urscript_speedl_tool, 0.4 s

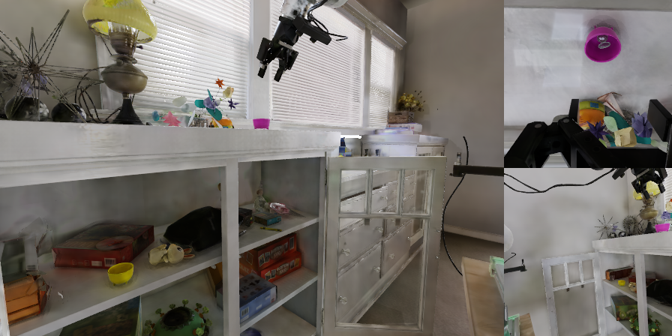R 56 -199 802, -37 84 39, -73 0 -68, 70. Camera -35, 0 11 99, 100 1 0

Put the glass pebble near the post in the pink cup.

halt
